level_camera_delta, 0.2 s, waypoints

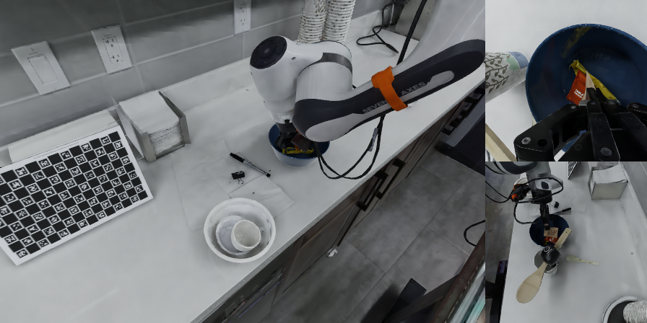R 165 502 552, 35 88 31, -65 47 -60, 3. Camera 570, 1 73 68, 100 -1 0

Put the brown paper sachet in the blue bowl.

R502497498500499500497
